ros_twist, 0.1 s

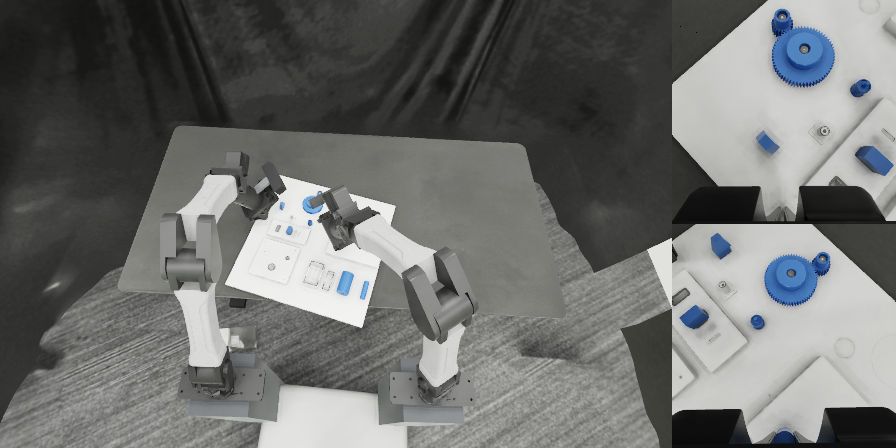R 359 -20 48, 42 27 -86, 54 -84 0, 13. L 451 202 20, 24 -45 -86, -88 -47 0, 3. Camera -92 -14 961, 49 0 -87, 2 -100 1

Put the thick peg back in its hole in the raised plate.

right_twist: {linear: {x: -0.006, y: -0.008, z: -0.003}, angular: {x: 0.15, y: -0.23, z: -0.02}}
right_gripper: {position: 0.000}
left_twist: {linear: {x: 0.000, y: 0.004, z: 0.000}, angular: {x: 0.00, y: 0.00, z: 0.00}}
left_gripper: {position: 0.004}
